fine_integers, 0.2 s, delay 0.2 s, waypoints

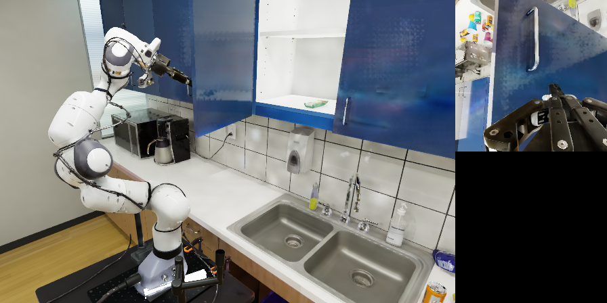R 207 61 952, 64 -57 -52, 65 76 -2, 0. Camera -471 -833 1081, 65 67 -35, 72 -70 0
20697,6125,95162,7360,20195,-4428,16

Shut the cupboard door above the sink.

24679,5655,97246,7399,19788,-4678,73
